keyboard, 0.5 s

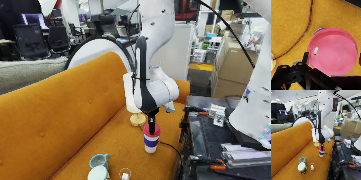R 64 538 547, 3 100 0, -10 1 -99, 89. Camera 726, -2 48 88, 100 5 0

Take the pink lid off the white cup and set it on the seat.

> f3 x4
